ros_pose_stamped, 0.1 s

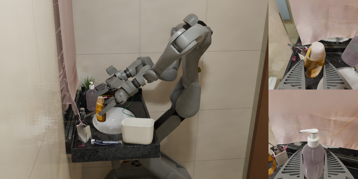R 615 87 189, 87 24 -42, 26 -97 0, 72. L 561 256 155, 79 1 -62, 0 -100 0, 61. Camera 534 1786 836, -10 -93 -34, -99 10 0
right_pose: {position: {x: 0.6155, y: 0.0872, z: 0.1886}, orientation: {x: -0.837, y: -0.110, z: -0.532, w: 0.072}}
right_gripper: {position: 0.0716}
left_pose: {position: {x: 0.5610, y: 0.2557, z: 0.1551}, orientation: {x: -0.900, y: -0.001, z: -0.437, w: 0.002}}
left_gripper: {position: 0.0612}

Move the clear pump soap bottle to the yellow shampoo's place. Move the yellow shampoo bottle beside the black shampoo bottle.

right_pose: {position: {x: 0.6190, y: 0.0988, z: 0.1867}, orientation: {x: -0.835, y: -0.118, z: -0.532, w: 0.075}}
right_gripper: {position: 0.0318}
left_pose: {position: {x: 0.5611, y: 0.2557, z: 0.1551}, orientation: {x: -0.900, y: -0.001, z: -0.437, w: 0.003}}
left_gripper: {position: 0.0211}
